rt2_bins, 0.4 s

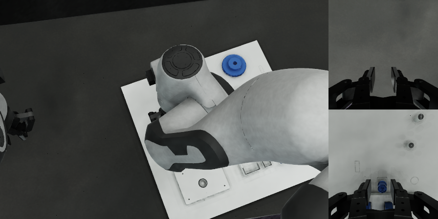R 450 -57 41, 1 0 -100, 18 -98 0, 30. L 430 290 181, 0 0 -100, 18 -98 0, 26. Camera 157 26 1007, 31 -6 -95, -18 -98 0

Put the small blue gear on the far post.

0 130 124 147 128 128 128 165 128 128 128 128 128 128 176
